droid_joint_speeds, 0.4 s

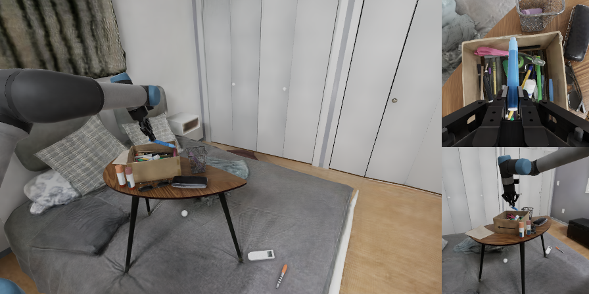R joints -179 -47 58 -108 -107 72, 802 77 178, 12 -29 -95, -95 -31 -3, 11. Camera -145 -395 572, 90 14 -41, 14 -99 -2

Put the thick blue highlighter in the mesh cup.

[-0.12, -0.03, -0.08, 0.15, 0.22, -0.05, 1.00]
